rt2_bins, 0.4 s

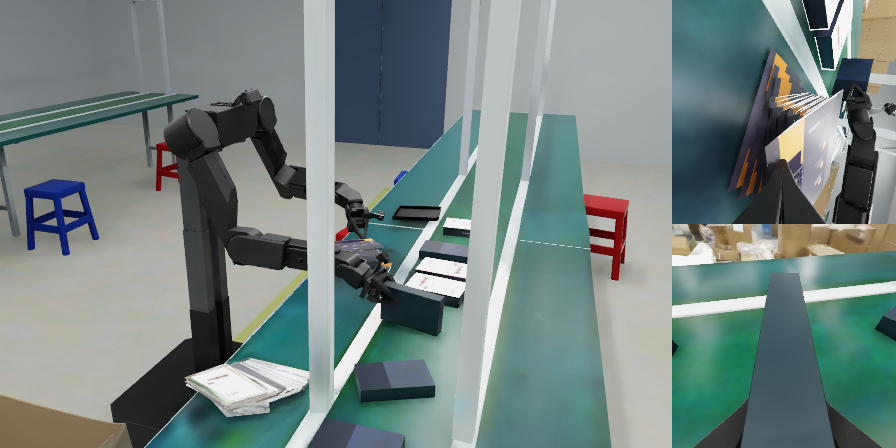R 650 -231 76, 91 -18 -37, -20 -98 -1, 30. L 414 193 76, 48 -72 -50, 29 -41 86, 0. Camera 993 -1665 832, -32 88 -34, 94 34 0

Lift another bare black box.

0 89 131 144 116 130 140 255 124 136 139 117 122 133 255
